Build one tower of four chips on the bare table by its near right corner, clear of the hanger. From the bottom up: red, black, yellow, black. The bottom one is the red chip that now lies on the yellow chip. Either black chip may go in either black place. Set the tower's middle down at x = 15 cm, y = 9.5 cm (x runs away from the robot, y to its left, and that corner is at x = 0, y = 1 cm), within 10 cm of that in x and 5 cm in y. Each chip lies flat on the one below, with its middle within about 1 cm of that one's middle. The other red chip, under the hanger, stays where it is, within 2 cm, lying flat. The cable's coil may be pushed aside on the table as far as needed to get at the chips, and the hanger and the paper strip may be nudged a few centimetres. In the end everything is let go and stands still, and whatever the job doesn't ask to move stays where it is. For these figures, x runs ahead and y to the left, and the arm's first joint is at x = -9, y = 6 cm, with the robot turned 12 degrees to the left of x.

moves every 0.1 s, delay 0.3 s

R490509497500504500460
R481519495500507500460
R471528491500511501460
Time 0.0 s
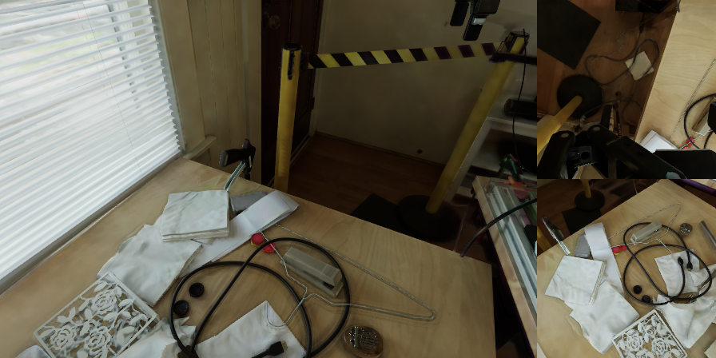C540 R589542401506600501481502402087e679464328

R464534489500512501464
R465533489500512500474
R465533490500513500483
R464532490499514500493
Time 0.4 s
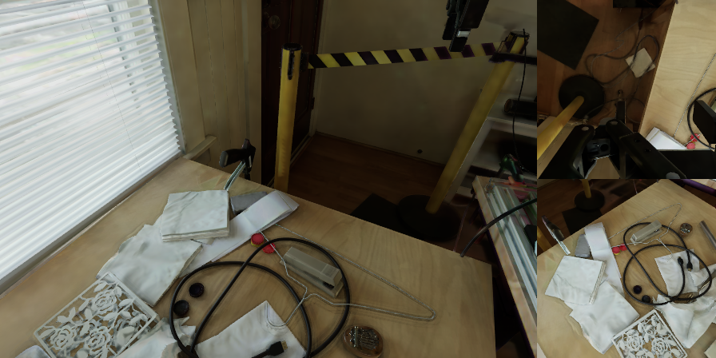C540 R585545400506600501476503403066e678464328

R463532490499514501500
R463533490499514501500
R462534489500514501500
R463534489500514501500
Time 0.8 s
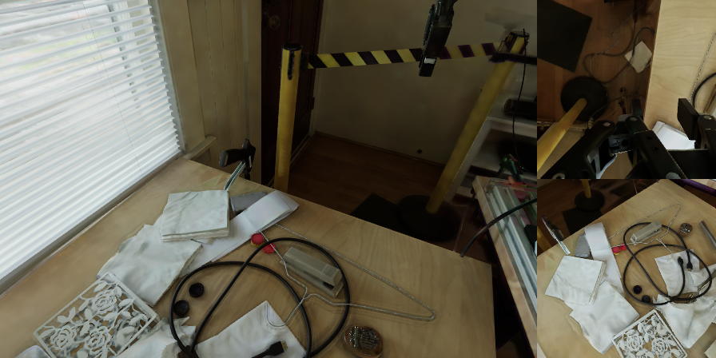C540 R574557396505600501463503407039e668460332

R463535489500514500500
R463535489499514500500
R462534490499514500500
R461533491499515501500
